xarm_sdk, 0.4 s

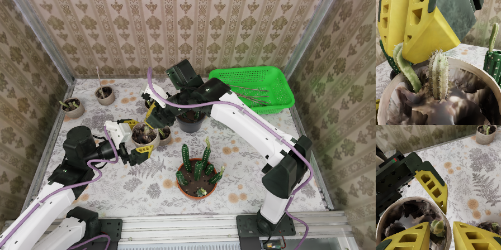R 279 90 298, 1 80 -60, 97 -15 -18, 20. L 237 106 256, 47 -87 -16, -88 -47 -2, 83. Camera -91 -12 840, 54 -3 -84, -3 -100 2
right.set_servo_cartesian([278.7, 89.8, 297.6, -163.2, -51.2, 67.8])
right.set_gripper_position(180)
left.set_servo_cartesian([237.2, 106.5, 256.5, -173.9, -80.7, -67.7])
left.set_gripper_position(759)

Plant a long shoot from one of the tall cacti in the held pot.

right.set_servo_cartesian([244.3, 37.6, 341.4, -171.4, -53.3, 71.8])
right.set_gripper_position(194)
left.set_servo_cartesian([237.2, 107.2, 252.9, -178.2, -80.0, -63.1])
left.set_gripper_position(659)
